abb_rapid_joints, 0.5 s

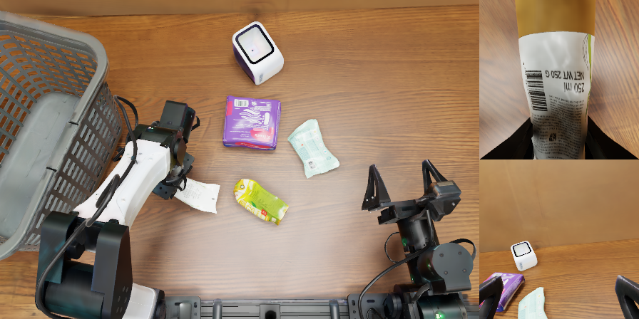R joints 4 0 1 -1 -3 10, 242 -225 213, 99 12 3, 12 -98 -15, 101. L joints -13 93 56 -51 -11 -71, 276 220 66, 7 18 -98, 86 -52 -3, 37. Camera 19 47 907, 34 2 -94, -1 -100 -3
T_ROB_R: MoveAbsJ [4.0,0.0,1.0,-1.3,-2.8,10.3], vmax, fine, tool0;
T_ROB_R: g_MoveTo 100.9;
T_ROB_L: MoveAbsJ [-12.5,93.3,56.3,-51.4,-11.3,-71.5], vmax, fine, tool0;
T_ROB_L: g_MoveTo 36.9;

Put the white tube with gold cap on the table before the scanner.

T_ROB_L: MoveAbsJ [-12.0,97.4,53.4,-47.1,-10.8,-72.2], vmax, fine, tool0;
T_ROB_L: g_MoveTo 31.7;
